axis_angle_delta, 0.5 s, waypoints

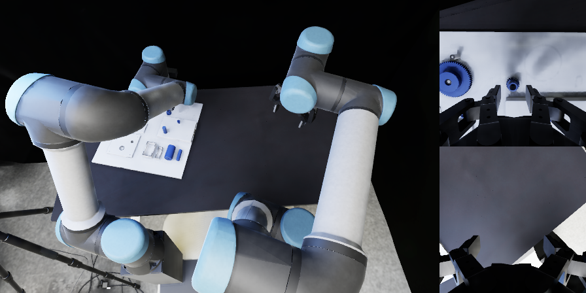R 323 -254 313, 0 0 -100, -69 -73 0, 85. L 591 177 61, 0 0 -100, -25 -97 0, 35. Camera -166 -8 1007, 49 -3 -87, -6 -100 0

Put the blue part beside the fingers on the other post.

right position: 0.0 0.0 0.0; gripper: 8.5
left position: 0.1 0.1 -2.1; rotation: -0.41 0.91 0.00 0.2; gripper: 2.9
